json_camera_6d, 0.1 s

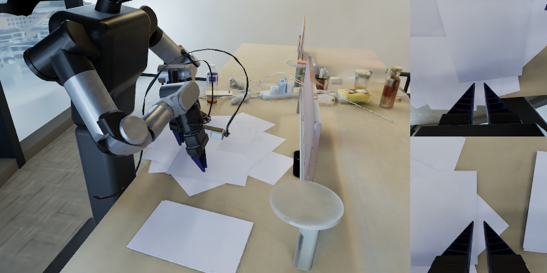R -1 109 1144, 34 86 37, -24 46 -85, 24. L -92 22 1291, 8 89 46, -35 45 -82, 23. Camera 694, 0 -88 -47
{"right": {"position": [-0.001, 0.109, 1.144], "rotation": [0.908, -0.203, -0.366, -0.241, 0.461, -0.854], "gripper": 0.024}, "left": {"position": [-0.092, 0.022, 1.291], "rotation": [0.933, 0.095, -0.347, -0.351, 0.453, -0.820], "gripper": 0.023}}

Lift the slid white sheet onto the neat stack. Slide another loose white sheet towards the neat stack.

{"right": {"position": [-0.001, 0.113, 1.156], "rotation": [0.913, -0.195, -0.358, -0.239, 0.456, -0.858], "gripper": 0.024}, "left": {"position": [-0.124, 0.018, 1.318], "rotation": [0.926, 0.155, -0.345, -0.377, 0.440, -0.815], "gripper": 0.024}}
